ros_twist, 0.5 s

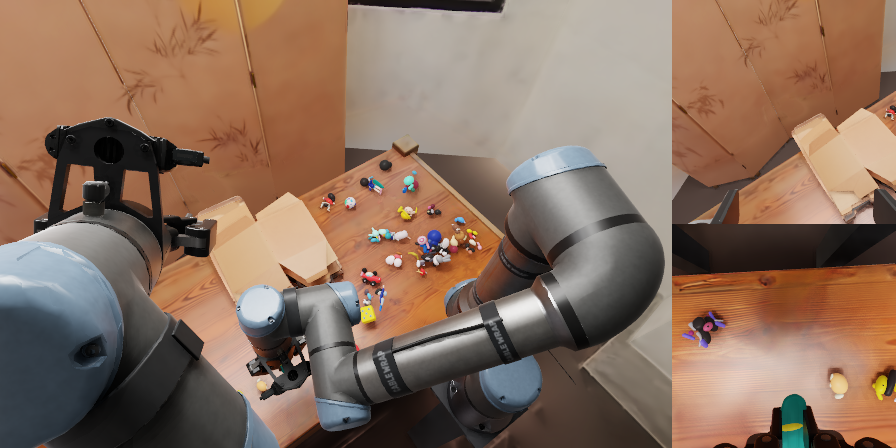R 285 80 140, 0 0 -100, -1 100 0, 16. L 351 152 664, 72 -14 -68, -42 -86 -28, 87. Camera 19 110 1033, 48 -30 -83, -53 -85 0

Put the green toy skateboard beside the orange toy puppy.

right_twist: {linear: {x: 0.000, y: 0.001, z: -0.048}, angular: {x: 0.00, y: 0.00, z: 0.00}}
right_gripper: {position: 0.000}
left_twist: {linear: {x: 0.000, y: 0.000, z: 0.000}, angular: {x: 0.00, y: 0.00, z: 0.00}}
left_gripper: {position: 0.088}
